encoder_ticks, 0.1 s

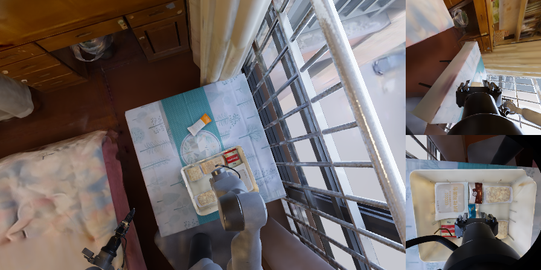R joints -108 -66 14 121 -13 7 -1, 286 -346 16, 0 0 -100, 28 96 0, 48. L joints 32 -20 22 -120 -151 21 -15, 416 48 156, 38 -82 -43, 18 -39 90, 46. Camera 413 -333 1361, 7 -6 -100, -62 -79 1
820,1295,2209,3426,1905,2129,2032,48,2407,1825,2298,686,330,2282,1878,46

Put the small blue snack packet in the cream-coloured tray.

828,1294,2204,3428,1904,2136,2035,48,2407,1825,2298,686,330,2282,1878,46
